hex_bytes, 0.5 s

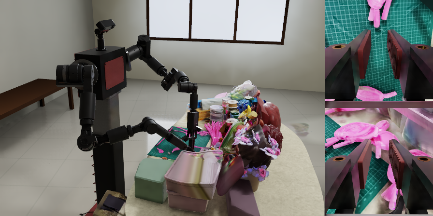R 190 850 1565, 74 64 21, 35 -10 -93, 22. L 169 859 1654, -5 95 -29, -40 -29 -87, 21. Camera 888, 0 34 94, 100 0 0

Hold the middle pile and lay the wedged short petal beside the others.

7F77B98358057FC7FFB7C81E7ED8117FF8007FFBE3
